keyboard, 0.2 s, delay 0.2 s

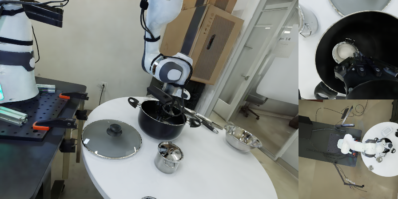R 158 362 654, -3 100 2, -60 -3 80, 10. Camera 411, 11 37 92, 96 -28 0

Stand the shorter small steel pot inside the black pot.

> f1 x10
